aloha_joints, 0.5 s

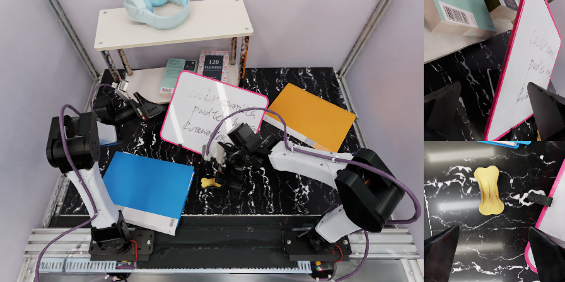R joints 44 92 53 -22 -26 -35, 208 -22 68, 2 62 -78, 100 -6 -3, 88. L joints 10 119 55 52 58 -40, 463 227 107, 65 -75 -11, -43 -48 77, 88. Camera -120 10 854, 51 1 -86, 0 -100 -1
[0.169, 2.079, 0.956, 0.912, 1.019, -0.701, 1.00, 0.771, 1.598, 0.919, -0.383, -0.455, -0.607, 1.00]

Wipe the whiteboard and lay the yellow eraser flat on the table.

[0.160, 2.086, 0.983, 0.996, 1.059, -0.748, 1.00, 0.757, 1.611, 0.945, -0.427, -0.516, -0.744, 1.00]
